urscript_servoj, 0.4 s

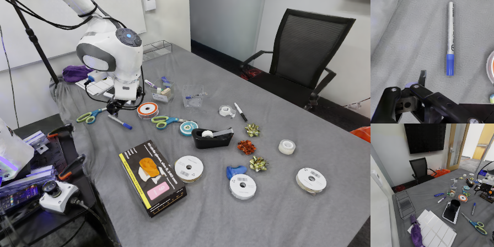R joints -19 12 5 -142 29 138 33, 413 -37 114, -13 39 -91, 95 30 0, 88. Camera 263 -722 612, 40 62 -67, 82 -58 -5
servoj([-0.3292, 0.2103, 0.0889, -2.4746, 0.5036, 2.4052, 0.5706])
rq_move(0)

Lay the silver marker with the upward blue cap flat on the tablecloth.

servoj([-0.3273, 0.2223, 0.0865, -2.4600, 0.5028, 2.4005, 0.5704])
